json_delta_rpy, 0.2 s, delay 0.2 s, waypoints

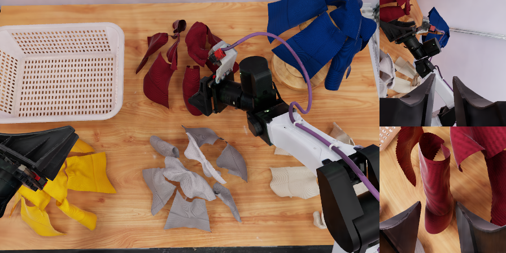R 458 -24 66, 48 76 -44, 69 -64 -35, 47. L 278 194 350, 86 -46 -22, 20 -10 98, 23. Camera 149 1 823, 28 0 -96, -2 -100 0

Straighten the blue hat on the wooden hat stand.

{"right": {"position": {"x": 10.8, "y": -1.3, "z": 20.2}, "rotation": {"roll": 1.1, "pitch": -3.0, "yaw": -1.2}}, "left": {"position": {"x": 0.9, "y": 0.0, "z": -0.4}, "rotation": {"roll": 0.0, "pitch": 0.3, "yaw": 0.4}, "grip": 0.28}}
